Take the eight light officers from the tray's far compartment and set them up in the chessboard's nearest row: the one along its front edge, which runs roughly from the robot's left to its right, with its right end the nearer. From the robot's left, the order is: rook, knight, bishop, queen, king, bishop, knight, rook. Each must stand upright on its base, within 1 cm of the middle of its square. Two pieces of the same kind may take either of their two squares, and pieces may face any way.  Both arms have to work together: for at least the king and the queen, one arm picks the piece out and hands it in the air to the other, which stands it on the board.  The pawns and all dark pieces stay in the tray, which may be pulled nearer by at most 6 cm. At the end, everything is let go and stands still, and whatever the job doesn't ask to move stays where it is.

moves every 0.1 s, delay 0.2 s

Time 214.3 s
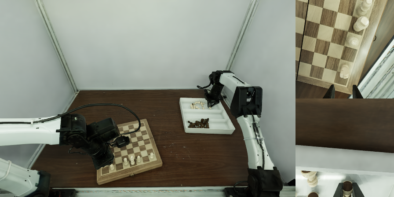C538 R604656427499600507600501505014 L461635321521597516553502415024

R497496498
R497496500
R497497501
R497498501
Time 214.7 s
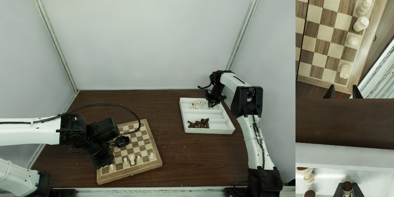C538 R605656426499600505600501504014 L461635321521597516553502415024

R497499502
R498499502
R499499502
R499499502
R499499502
R499499502501499500514
R500499502501500500510
R500500501501500500509
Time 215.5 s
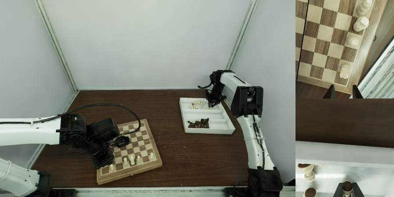C538 R605656426499600505600501504015 L461635321521597516553502415024

hold
hold
R500502500
R500505498
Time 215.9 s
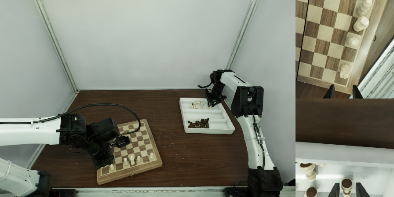C538 R605654426499600507600500504025 L461635321521597516553502415024

R500507497
R500506497
R500504497
R500497497
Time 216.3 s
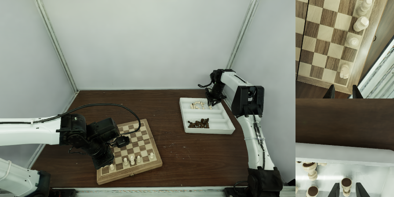C538 R605654427499600508600500504025 L461635321521597516553502415024

R500491497
R499481497
R499471498
R490469498500498497500
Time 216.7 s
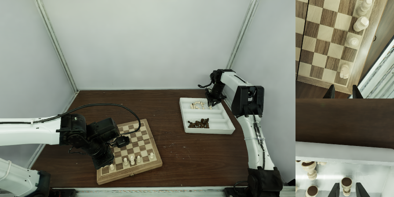C538 R605653426499600507600500504025 L461635321521597516553502415024

R482480492498497495500
R468504484495495491500
R457511484496494488500
R454504490502493486500
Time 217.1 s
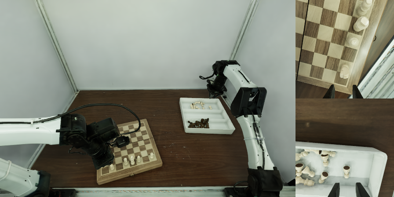C538 R603640428501599515600498506025 L461635321521597516553502415024

R456488504511494485500
R460483510515495485500
R466486510514496485500
R476492508511498487500
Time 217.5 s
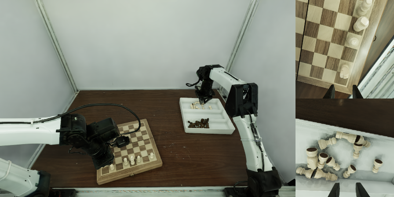C538 R586644422511599511598488516025 L461635321521597516553502415024

R481497507509498488500
R486499506508499489500
R488498506507499490500
R489498505507499491500
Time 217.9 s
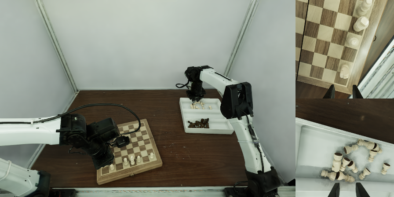C538 R575642423519596521595476521025 L461635321521597516553502415024

R489498505506499492500
R493499504505500494500
R498501505504500495500
R501504506504501495500
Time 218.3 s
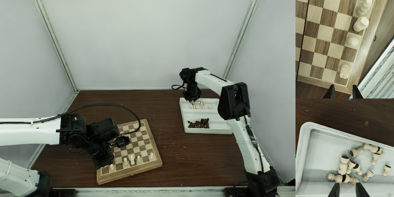C538 R571642424524594526593470522025 L461635321521597516553502415024

R502507506503501495500
R501507506503500495500
R501507505502500496500
R501509504501500496500
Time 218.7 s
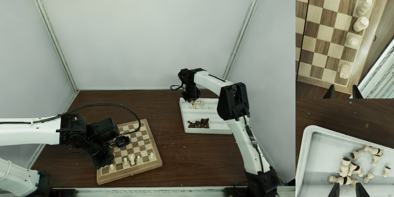C538 R570643425526592528592468521025 L461635321521597516553502415024

R501508503501500496500
R501508502501500496500
R501508502500500496500
R501507501500500496500
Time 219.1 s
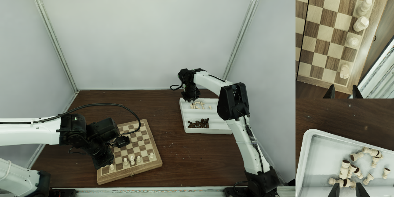C538 R570643425526592529592467521025 L461635321521597516553502415024

R501505502500500497500
R501505502500500497500
R501505502
R500505502
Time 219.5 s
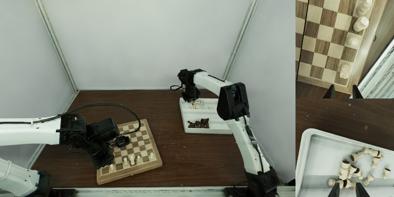C538 R570644425527592529592466521025 L461635321521597516553502415024

R500505502
R500506501
R500506500
R501504499
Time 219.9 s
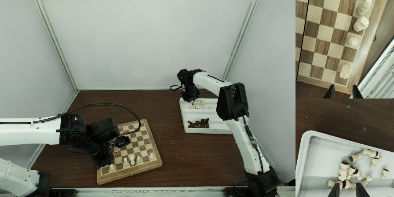C538 R570643426529591530591464520025 L461635321521597516553502415024

hold
hold
hold
hold
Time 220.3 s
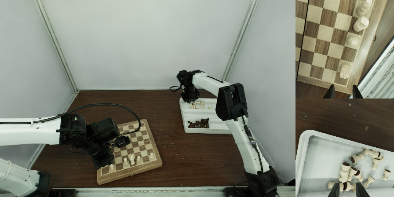C538 R570645426529591529591464521025 L461635321521597516553502415024

R500501500
R500503500
R500506502
R501510503
R502513504
R503515505
R504515504
R504515503
R504516502
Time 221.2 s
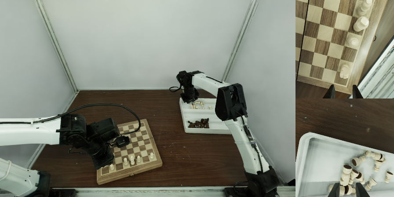C538 R570646427529591530591464520025 L461635321521597516553502415024

R504516501
R505516501
R505515501
R505513501
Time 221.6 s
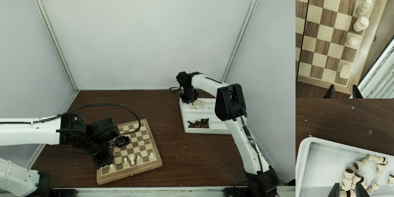C538 R570648428529591531591464520025 L461635321521597516553502415024

R505511500
R505509500
R505508500
R505508499
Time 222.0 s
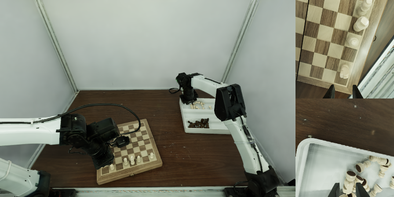C538 R570650428529591530591464520025 L461635321521597516553502415024

R505508499
R503506498
R500502500
hold
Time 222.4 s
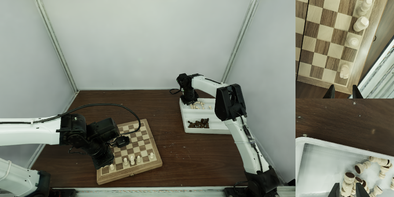C538 R571651428529591529591464521025 L461635321521597516553502415024

R498500499
R498500499
R498500499
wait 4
R500499500
